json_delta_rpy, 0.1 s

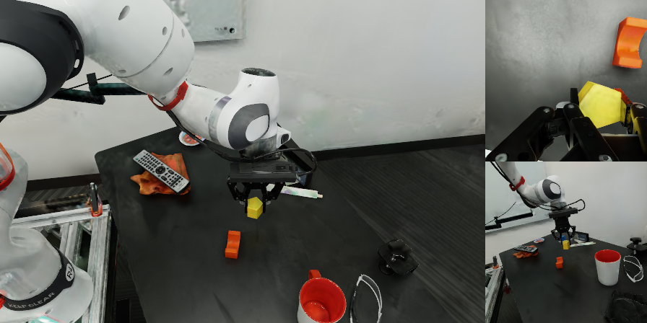R 472 112 81, -5 -25 -97, -98 19 1, 40. Camera 342 -359 784, 14 66 -74, 98 -20 0

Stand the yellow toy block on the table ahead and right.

{"arm": {"position": {"x": -8.8, "y": -18.1, "z": -0.3}, "rotation": {"roll": -0.1, "pitch": 0.1, "yaw": 0.0}, "grip": 0.00}}
